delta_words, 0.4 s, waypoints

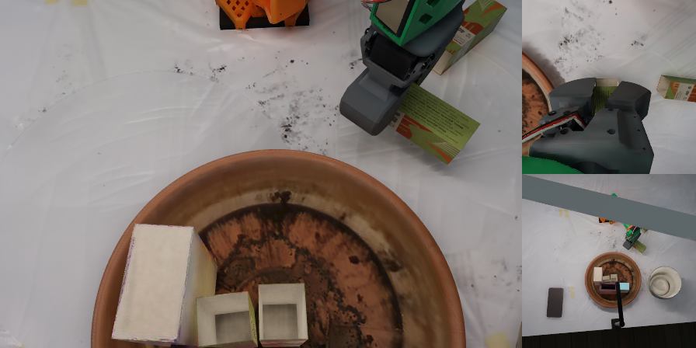R 107 308 223, -2 100 1, 66 0 75, 28. Camera 359, -2 91 42, 100 3 0

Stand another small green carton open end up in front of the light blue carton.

R left 3 up 30 near 14 tipnear 11 ccw 22 tipright 5 close 10
